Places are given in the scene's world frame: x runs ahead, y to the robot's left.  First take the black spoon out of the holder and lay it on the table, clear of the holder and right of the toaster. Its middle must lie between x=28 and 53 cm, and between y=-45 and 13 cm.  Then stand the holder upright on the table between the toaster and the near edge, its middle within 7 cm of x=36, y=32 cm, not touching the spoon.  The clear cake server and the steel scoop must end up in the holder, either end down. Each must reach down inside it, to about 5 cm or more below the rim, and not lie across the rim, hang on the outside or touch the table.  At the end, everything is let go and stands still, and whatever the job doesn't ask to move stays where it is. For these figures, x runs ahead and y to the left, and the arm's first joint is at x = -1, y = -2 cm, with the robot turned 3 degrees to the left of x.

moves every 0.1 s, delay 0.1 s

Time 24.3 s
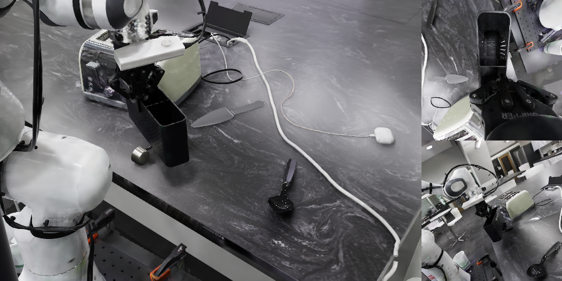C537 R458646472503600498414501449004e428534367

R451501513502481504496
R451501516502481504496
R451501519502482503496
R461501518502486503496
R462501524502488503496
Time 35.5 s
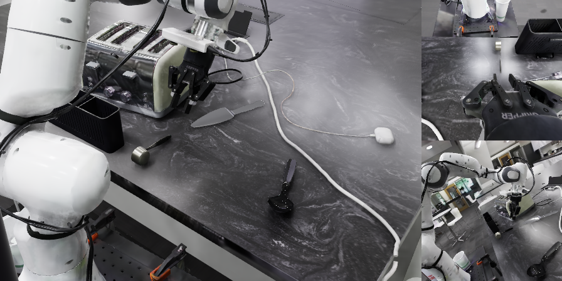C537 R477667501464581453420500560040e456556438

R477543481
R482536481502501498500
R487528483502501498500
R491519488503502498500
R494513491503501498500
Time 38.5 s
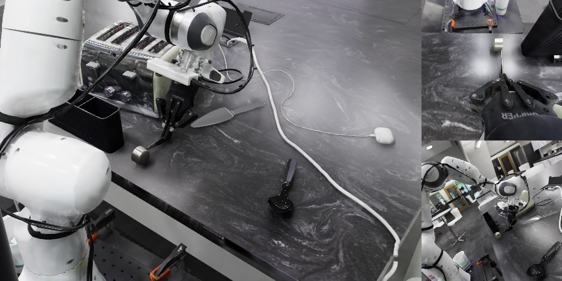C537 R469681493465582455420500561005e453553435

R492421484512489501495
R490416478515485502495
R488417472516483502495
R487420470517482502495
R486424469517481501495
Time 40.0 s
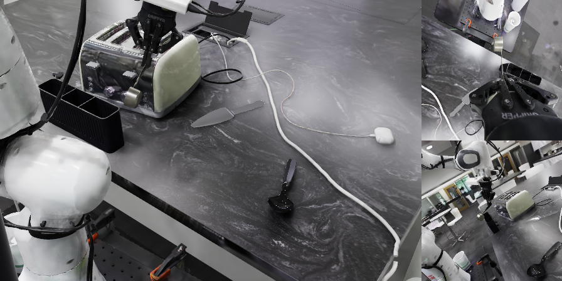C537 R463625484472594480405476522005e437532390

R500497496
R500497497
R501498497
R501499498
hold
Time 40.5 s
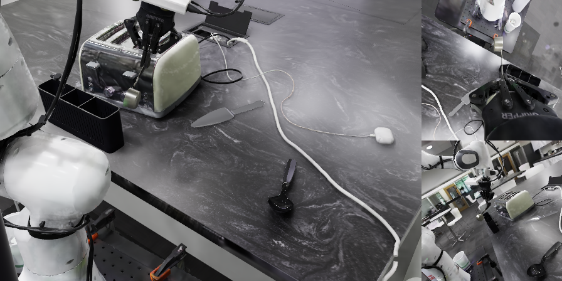C537 R462624483472594480405476521005e436532388

hold
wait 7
R498501504501499501495e501500502
R490502511504495502495e500500502
R478503521508490504495e499500502
R462504533514485507495e499500501
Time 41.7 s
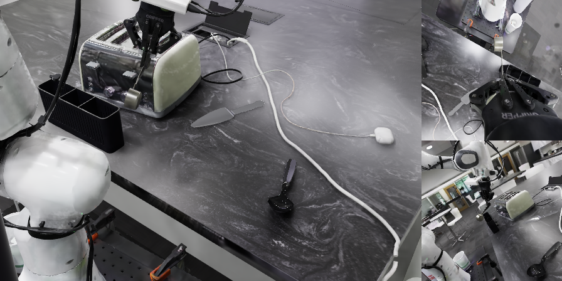C537 R462624483473594481404476518005e436532388

R447505543520481510495e498500500
R435505549524477512495e497500499
R427504551528474512495e496500498
R422501550531473512495e496500496
R419499547532473511495e496500495
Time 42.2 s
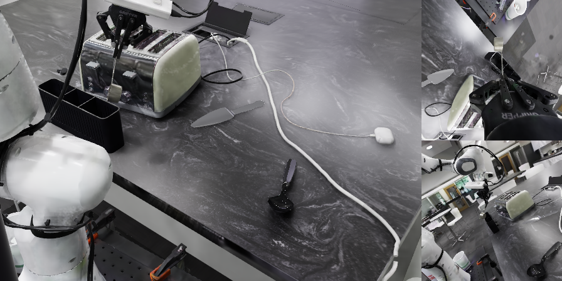C537 R441625498465594496408465483005e435532388

R420496542533473509495e496500493
R422494536534475507495e496500491
R427493530533477506495e496500490
R434493523532479504495e496500488
R443493516530482502495e497500488
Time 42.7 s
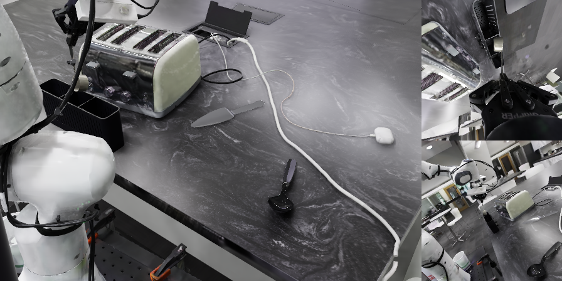C537 R410625514452586518426471440005e433532388

R452494511527485501495e498500488
R460495506524488500495e499500488
R469496503520491499495e500500489
R478497501516494499495e500500490
R486496500511496499495e501500491
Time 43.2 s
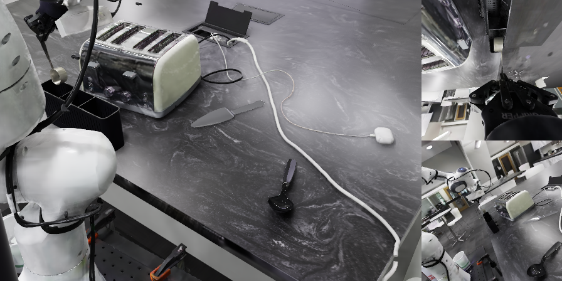C537 R393624518447578533440492420005e432532386

R493496499507499500495e501500493
R497496499504500501495
R498496499503501501495
R499496500502501501495
R499496500502501501495
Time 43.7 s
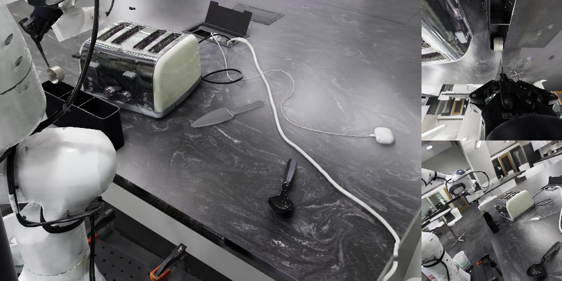C537 R391624518447577535443498418005e432532385

R499496500502501501495
R498496500
R499497499
hold
hold
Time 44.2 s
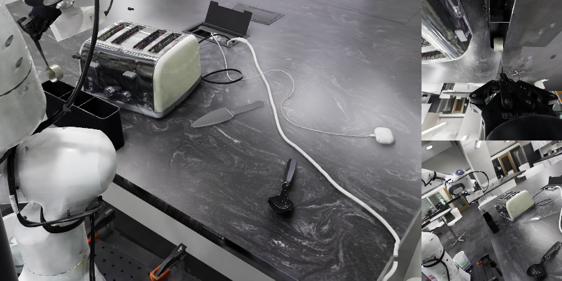C537 R390623518447576537442499419005e432532385

hold
hold
hold
hold
hold
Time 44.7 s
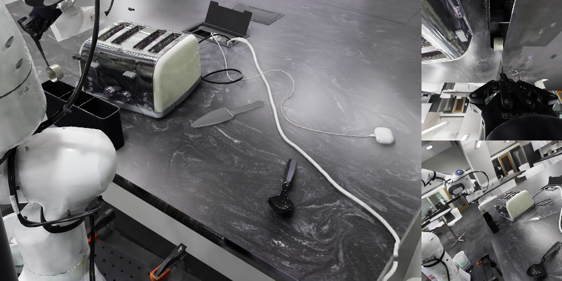C537 R390623517447576537442499419005e432532384

R499513500
R500526500500501500495
R500534500
R501539502
R501543503
R500543505
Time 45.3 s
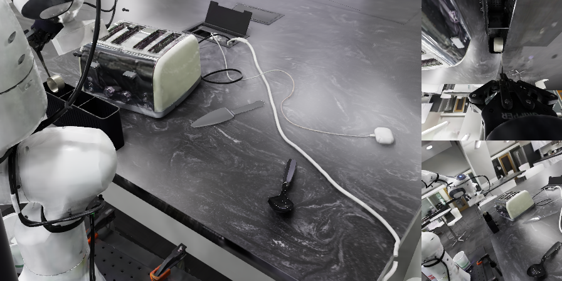C537 R390631516446575538441499419005e432532387

R500536505
R500533506
R500528506
R500524506
R500521506
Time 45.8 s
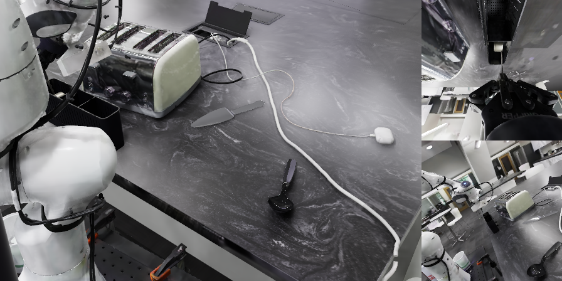C537 R390644516447576538441499419005e430533395

R499517506
R499514506
R499513507
R499510507
R499510507
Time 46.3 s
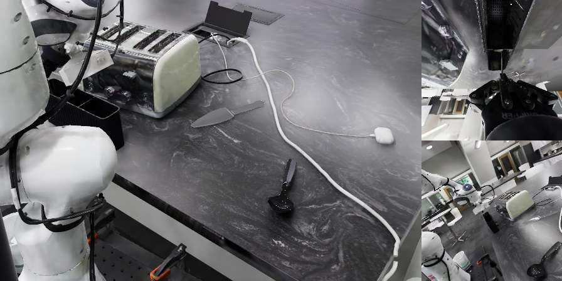C537 R391649516447576538441499419005e430533398

R498509507
R498508508
R498507508
R498505508
R498503508
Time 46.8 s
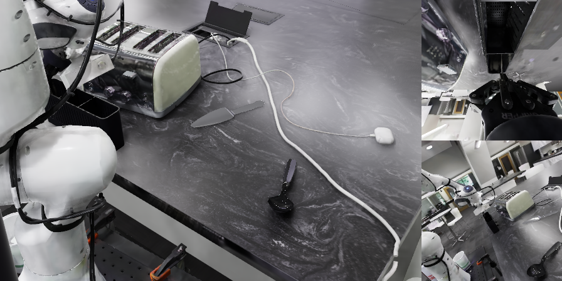C537 R391652515447576538441499419005e429533400

R498502509500500501538
R498501509500500501538
R498501508500500500537
R499501506500500500528
R499501504500500500519
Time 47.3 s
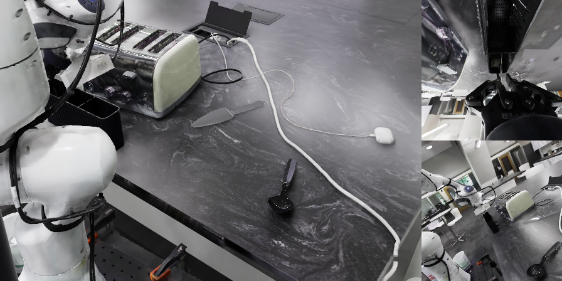C537 R390652517447576538441499419027e429534401

R500501501500500500510
hold
hold
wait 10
R509479493
R519458487499501500500
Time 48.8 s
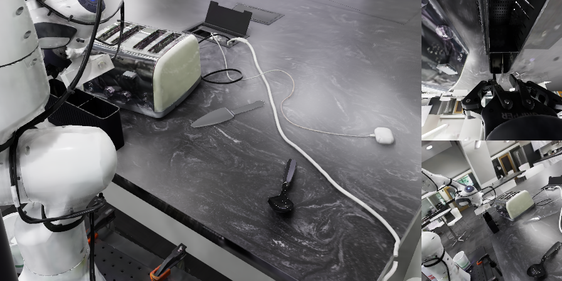C537 R390652518447576538441499419042e429534401

R532449485494507501500
R540448482488512502500
R541463482483516503537
R540478484481518503537
R538490488479520503535
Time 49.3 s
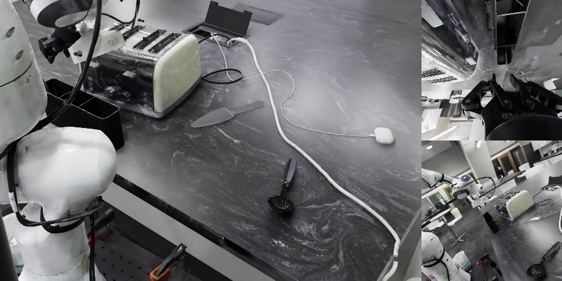C537 R403636518452578539432494427049e432532390

R537496492478521503526
R536497495478521503518
R536494499478521503509
R537493501478521502500
R537493503478521502500
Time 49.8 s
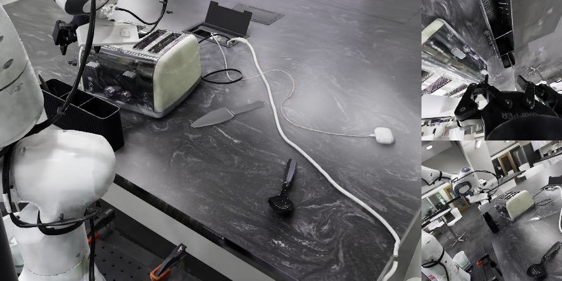C537 R417633516459585533416479450080e433532387

R538495504478521502500
R539496505477521502500
R540498506477521502500
R540498507477522502500
R541498507477522501500
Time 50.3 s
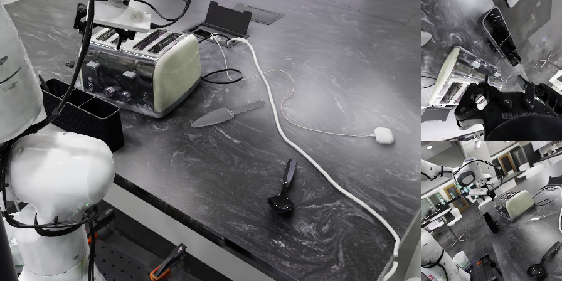C537 R431629517464590524408468479080e434532390

R541498506476522501500
R542498506476522501500
R543499506476522501500
R544500507476522500500
R545501507476522500500
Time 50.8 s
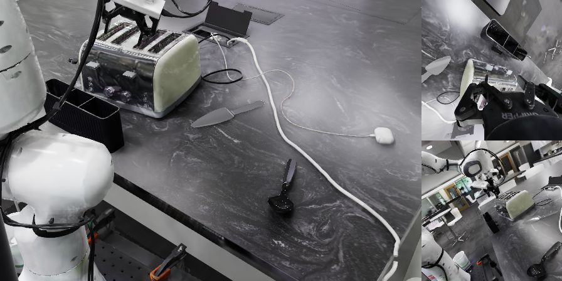C537 R445626519466593512407464511080e437533399

R547503507476522500500
R548504507476523500500
R550507507476523500500
R552509507475523500500
R553512507475522500500
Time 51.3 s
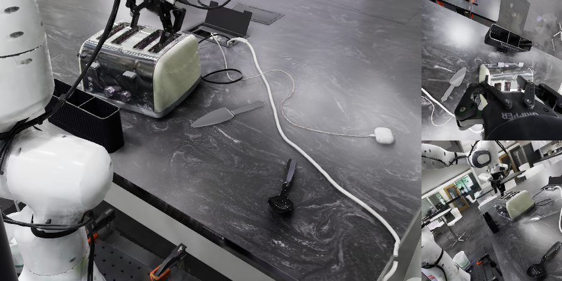C537 R460625522465594500415468542080e442537411

R554515507476522500500
R542514506480516499500
R542517506481515499500
R542518505481515498500
R541517504482515498500
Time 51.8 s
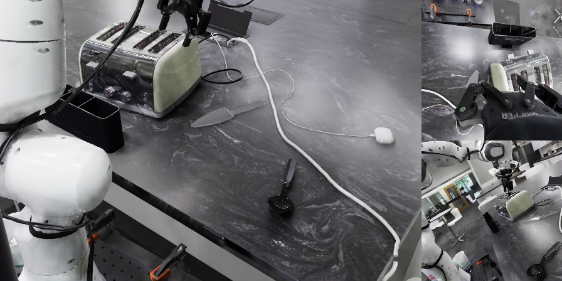C537 R475629524461592490427476564080e450545425

R544522504482514498500
R545526503482514499500
R547530504482514499500
R537525503485511499500
R535528504487510499500
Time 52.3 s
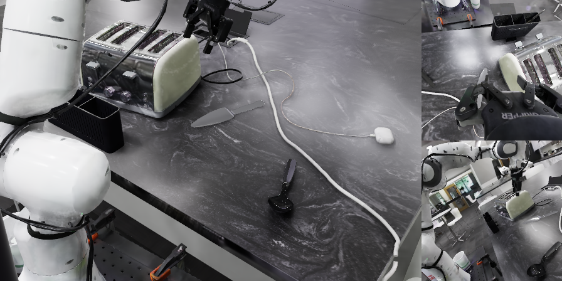C537 R489635526460590483437486577080e457555436

R534529504488510500500
R536532504488510500500
R529527502489509500500
R529531502490508500500
R529534502491507500500
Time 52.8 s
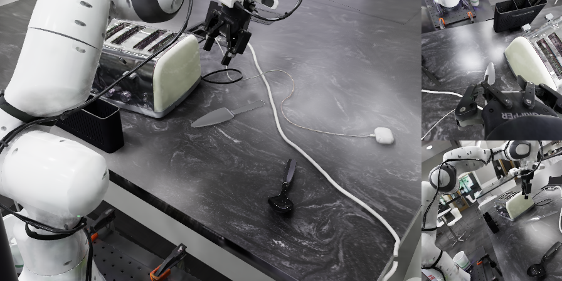C537 R501645528458588479444493582080e465567443

R530536502491507500500
R525532501492506500500
R522531500493505500500
R518527500494504500500
R516524499494504500500
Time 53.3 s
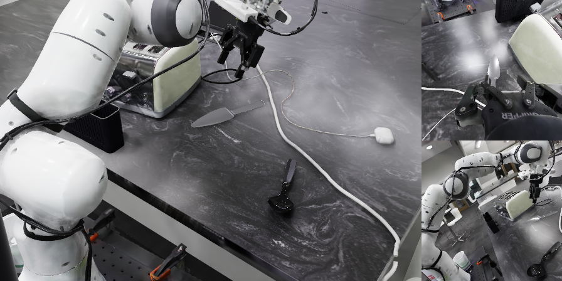C537 R510655530457588478446495584080e471580448

R514521498494504500500
R512519497494504500500
R510517497494504500500
R508516496495504500500
R507515496495504500500e513537502
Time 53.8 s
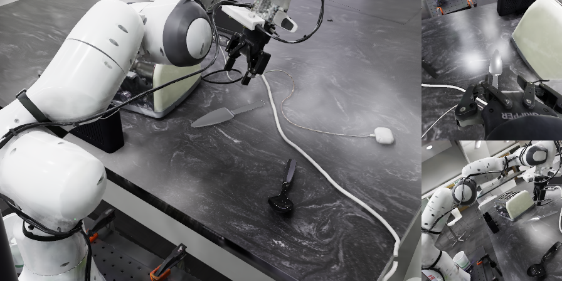C537 R514661531458588477446496584080e475591450

R506514495495505500500e513539501
R506513495495505500500
R506512494494504500500e512539500
R503511493494502499500e510533500
R501511493494501499500
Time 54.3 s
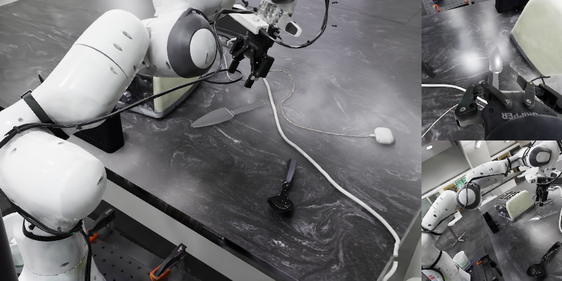C537 R516663532456587479449495586080e478598451

R499510493494501499500
R500508492494502499500
R501507490494503499500
R503506492495503499500
R504503495497502499500
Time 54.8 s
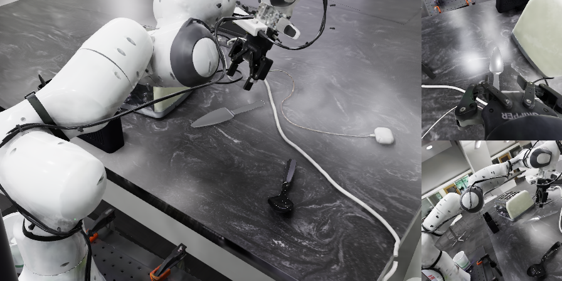C537 R515665531456586476449497586080e479603451

R503500497
R502498499
R500497501
R499498501e498492501
R498499501e498492501
